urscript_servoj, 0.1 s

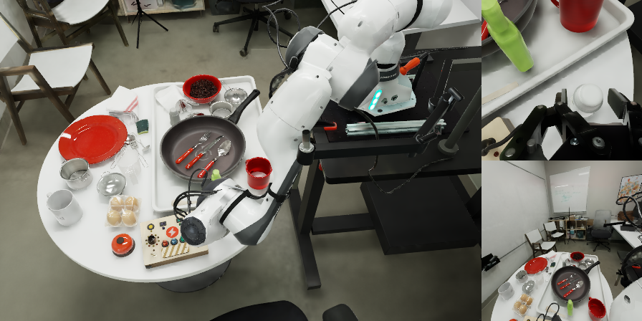R joints 48 82 -17 -62 4 105 -21, 465 270 50, -34 -55 -76, -85 53 0, 59. Camera 513 874 1072, -7 -63 -78, -99 12 -1
servoj([0.8304, 1.4321, -0.2929, -1.0881, 0.0773, 1.8289, -0.3705])
rq_move(85)

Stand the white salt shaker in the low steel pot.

servoj([0.8274, 1.4327, -0.2906, -1.0862, 0.0787, 1.8274, -0.3756])
rq_move(87)
